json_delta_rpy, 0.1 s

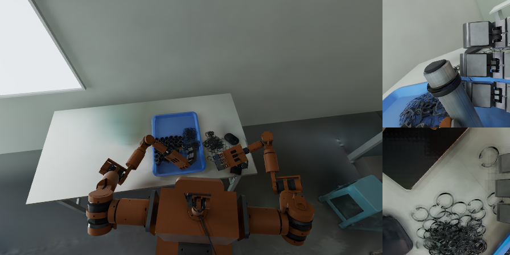R 458 -240 51, 40 -29 -87, -49 -87 7, 86, tips -130 -42 140, -190 -138 124, -167 -169 125, -141 -194 112. L 541 105 66, 98 -17 -10, -15 -97 20, 26, tips -135 63 125, -126 99 122, -98 121 122, -74 144 110. Camera -166 12 1399, 56 4 -83, 6 -100 0

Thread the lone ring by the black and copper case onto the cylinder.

{"right": {"position": {"x": 0.5, "y": -0.6, "z": -0.3}}, "left": {"grip": 0.21}}
